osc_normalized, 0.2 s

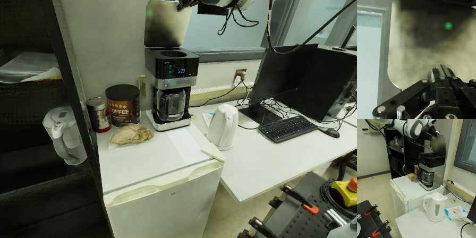R 818 3 653, 86 1 -50, -1 100 0, 0. Camera 162 498 659, 65 -53 -55, -59 -80 7

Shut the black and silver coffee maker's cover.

[-0.109, 0.016, -0.055, 0.000, 0.000, 0.000, 1.00]
